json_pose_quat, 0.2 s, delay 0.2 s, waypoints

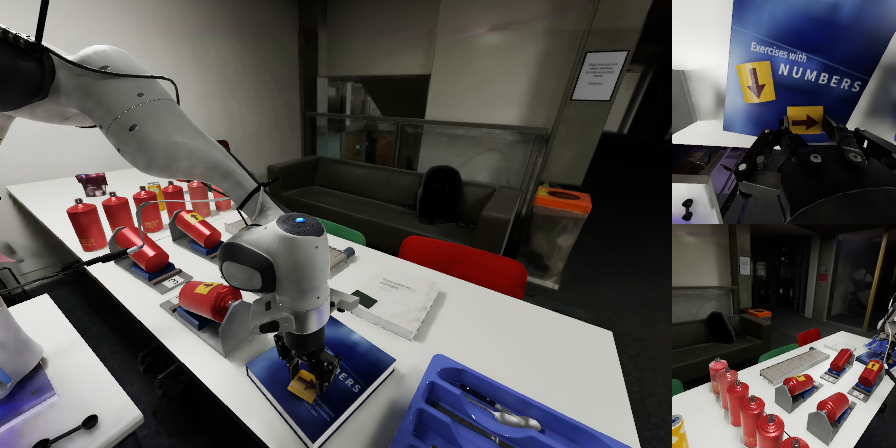R 374 -515 60, 1 -1 -100, 14 -99 1, 57. Camera 107 -782 570, 72 56 -41, 62 -79 2
{"arm": {"position": [0.374, -0.515, 0.060], "rotation": [0.007, 0.998, 0.069, 0.003], "gripper": 0.057}}

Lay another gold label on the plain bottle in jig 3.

{"arm": {"position": [0.376, -0.466, 0.164], "rotation": [0.004, 0.990, 0.143, 0.005], "gripper": 0.016}}
